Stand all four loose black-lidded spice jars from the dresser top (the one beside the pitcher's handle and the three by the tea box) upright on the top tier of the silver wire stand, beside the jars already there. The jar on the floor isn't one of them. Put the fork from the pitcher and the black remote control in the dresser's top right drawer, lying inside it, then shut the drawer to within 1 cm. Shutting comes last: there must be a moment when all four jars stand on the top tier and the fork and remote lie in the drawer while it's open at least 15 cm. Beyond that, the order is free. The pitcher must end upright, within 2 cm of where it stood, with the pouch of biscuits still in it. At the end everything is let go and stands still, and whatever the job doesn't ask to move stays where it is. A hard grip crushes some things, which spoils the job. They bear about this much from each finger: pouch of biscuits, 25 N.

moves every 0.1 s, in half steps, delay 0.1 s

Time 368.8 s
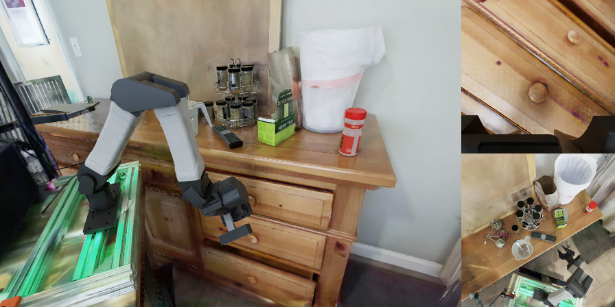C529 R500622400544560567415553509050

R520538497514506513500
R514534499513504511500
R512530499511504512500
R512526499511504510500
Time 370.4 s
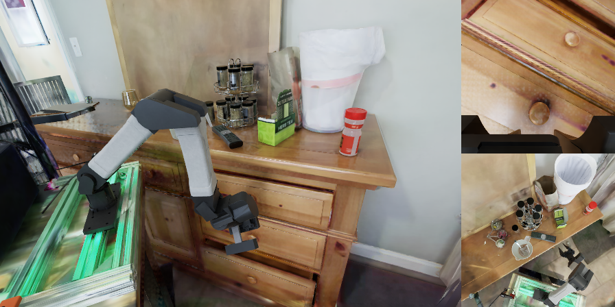C529 R505630399543558569412544517050

hold
hold
hold
hold
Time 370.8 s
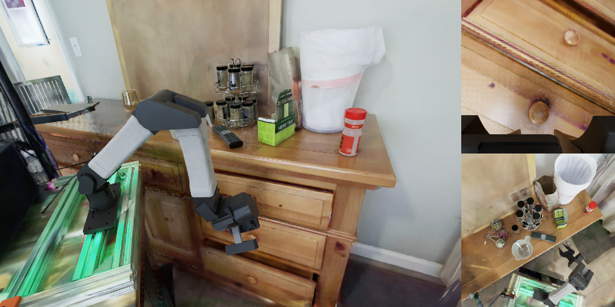C529 R504630399542558570412543518050

hold
hold
hold
R507512511498500499514
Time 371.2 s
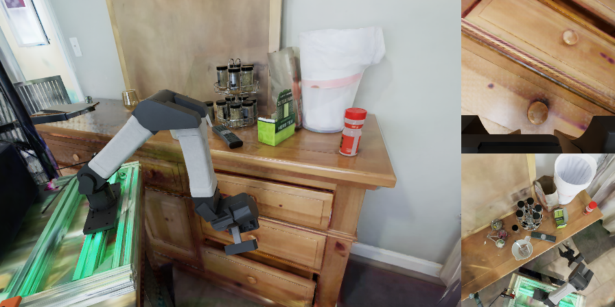C529 R504630399542558570411543518050

R512522522498500499514
R512522522498500499507
R514522523
R516518523
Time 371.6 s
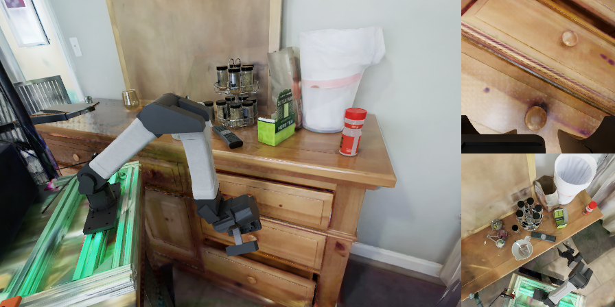C529 R504633401540558571411542517063

R524516521495504497500
R520512515495504497500
R519510512495506497500
R519512510495506497500
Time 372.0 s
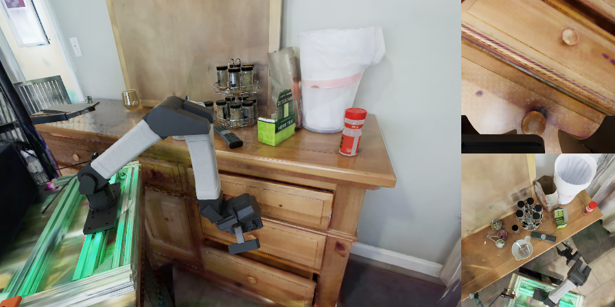C529 R506635404540558571411542516063

R517514512495506497500
R518516514495504497500
R518512514495504497500
R517508510495504497500
